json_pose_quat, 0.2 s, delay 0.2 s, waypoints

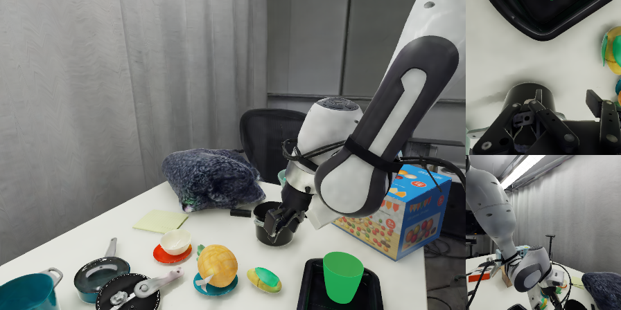R 586 -110 82, 31 -13 -94, 39 92 0, 65. Camera 369 444 479, 51 -80 -32, -85 -53 -2
{"arm": {"position": [0.586, -0.110, 0.082], "rotation": [0.169, 0.194, 0.966, -0.034], "gripper": 0.065}}

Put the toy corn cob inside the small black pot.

{"arm": {"position": [0.585, -0.074, 0.081], "rotation": [0.171, 0.111, 0.979, -0.017]}}
